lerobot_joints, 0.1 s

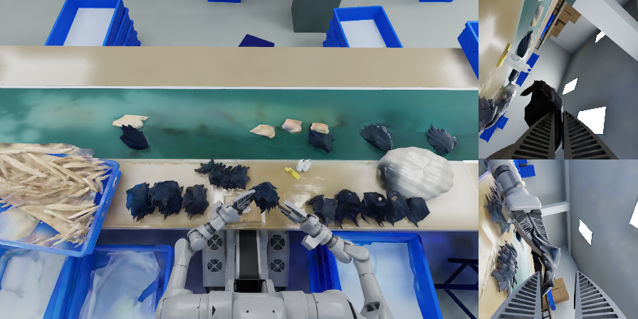R joints -113 -46 5 -90 -60 60 -38, 392 -160 180, 58 79 18, 8 -28 96, 49. L joints 100 17 6 -90 -136 56 1, 456 -22 173, 58 -79 21, 32 46 83, 9. Camera 53 55 1360, 44 -1 -90, -1 -100 1
{"right_j1.pos": -112.8, "right_j2.pos": -45.7, "right_j3.pos": 5.3, "right_j4.pos": -89.8, "right_j5.pos": -60.3, "right_j6.pos": 60.1, "right_j7.pos": -38.4, "right_grip.pos": 41, "left_j1.pos": 100.2, "left_j2.pos": 17.3, "left_j3.pos": 5.6, "left_j4.pos": -90.0, "left_j5.pos": -136.0, "left_j6.pos": 55.6, "left_j7.pos": 1.2, "left_grip.pos": 8}

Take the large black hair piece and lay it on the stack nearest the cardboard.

{"right_j1.pos": -112.8, "right_j2.pos": -45.8, "right_j3.pos": 5.3, "right_j4.pos": -91.4, "right_j5.pos": -58.5, "right_j6.pos": 59.3, "right_j7.pos": -36.0, "right_grip.pos": 42, "left_j1.pos": 100.6, "left_j2.pos": 18.6, "left_j3.pos": 5.0, "left_j4.pos": -90.1, "left_j5.pos": -138.7, "left_j6.pos": 56.5, "left_j7.pos": 2.0, "left_grip.pos": 0}
